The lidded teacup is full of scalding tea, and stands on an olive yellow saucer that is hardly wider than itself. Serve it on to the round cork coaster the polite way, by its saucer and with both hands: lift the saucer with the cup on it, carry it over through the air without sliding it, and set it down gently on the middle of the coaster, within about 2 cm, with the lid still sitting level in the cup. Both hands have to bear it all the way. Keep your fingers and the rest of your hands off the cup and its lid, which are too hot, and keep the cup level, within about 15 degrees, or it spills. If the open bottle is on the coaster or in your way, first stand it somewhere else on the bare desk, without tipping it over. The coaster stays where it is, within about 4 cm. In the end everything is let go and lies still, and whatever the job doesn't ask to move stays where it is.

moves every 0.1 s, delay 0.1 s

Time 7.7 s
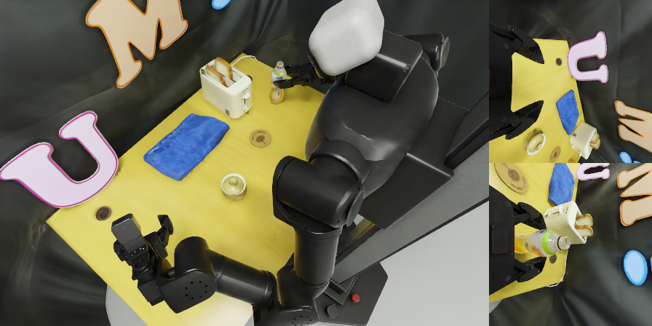C559 R529719492416541534538501592066e633681399 L423697322461559571587498550093e526685276

R501508498
R501508498
R501506499
R501506500e506496506
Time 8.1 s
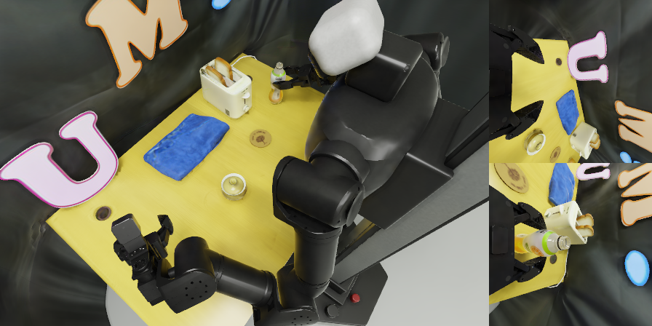C559 R529721492416542534538501593066e636680402 L423697322461559571587498550093e526685276

R500506499e507495507
R501506499
R501504498
R501502499
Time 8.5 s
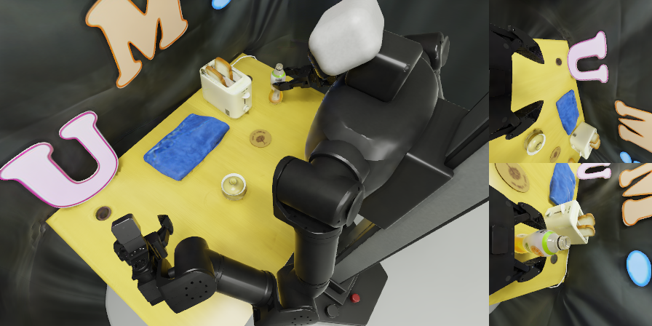C559 R529722492416542534538501593066e637679403 L423697322461559571587498550093e526685276

hold
hold
hold
R500501500500500500528
R500501500500500500528
